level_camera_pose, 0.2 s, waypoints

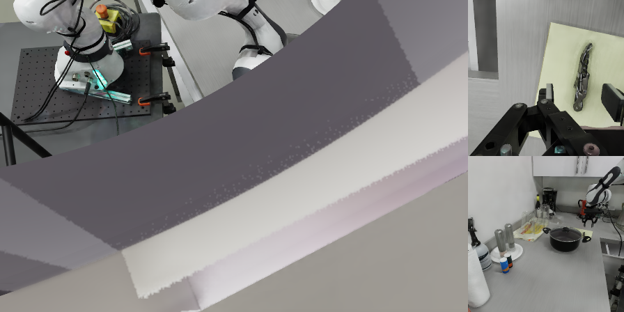R 120 992 489, -5 100 -1, 87 5 49, 54. Camera 1100, 0 92 38, 100 0 0
R530748372495600499587505549054

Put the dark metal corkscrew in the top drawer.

R537749371499600500590501545054
